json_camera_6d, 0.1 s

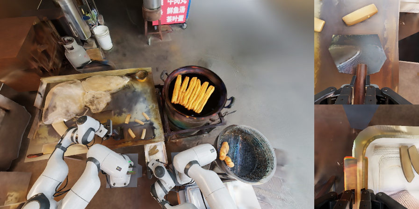R 11 551 1190, -2 34 94, -15 -93 34, 12. L -399 259 1149, 22 46 86, 18 85 -50, 20. Camera 1335, 0 -46 -89
{"right": {"position": [0.011, 0.551, 1.190], "rotation": [-0.989, 0.132, -0.071, -0.149, -0.930, 0.335], "gripper": 0.012}, "left": {"position": [-0.399, 0.259, 1.149], "rotation": [0.959, -0.264, -0.101, 0.181, 0.848, -0.498], "gripper": 0.020}}

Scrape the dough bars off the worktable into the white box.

{"right": {"position": [0.011, 0.552, 1.190], "rotation": [-0.988, 0.134, -0.071, -0.150, -0.930, 0.337], "gripper": 0.000}, "left": {"position": [-0.399, 0.263, 1.147], "rotation": [0.960, -0.262, -0.096, 0.180, 0.845, -0.504], "gripper": 0.000}}
